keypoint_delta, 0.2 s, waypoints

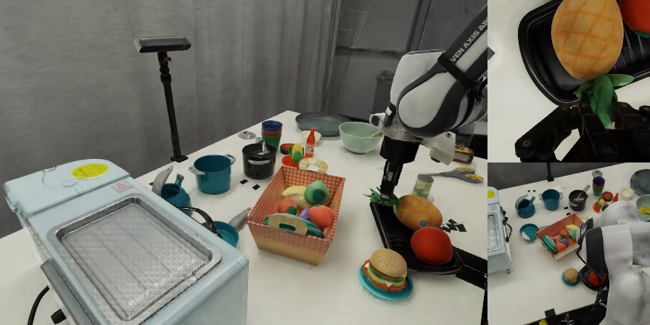R 359 421 601, 2 100 -2, -54 -1 -84, 26. Camera 502, 0 47 88, 100 -1 0

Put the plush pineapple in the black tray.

R495507513483500481510501523
